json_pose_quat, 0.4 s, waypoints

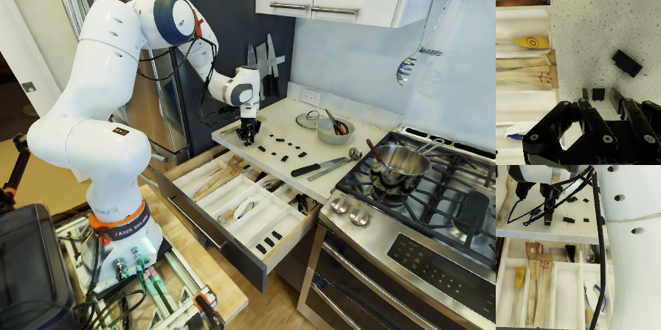R 625 148 13, 0 1 -100, 100 -7 0, 38. Camera -77 -525 638, 56 55 -62, 69 -72 -1
{"arm": {"position": [0.625, 0.148, 0.013], "rotation": [0.005, -0.730, -0.684, -0.004], "gripper": 0.038}}

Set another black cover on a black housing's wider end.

{"arm": {"position": [0.625, 0.147, 0.014], "rotation": [0.002, -0.728, -0.685, -0.001], "gripper": 0.000}}
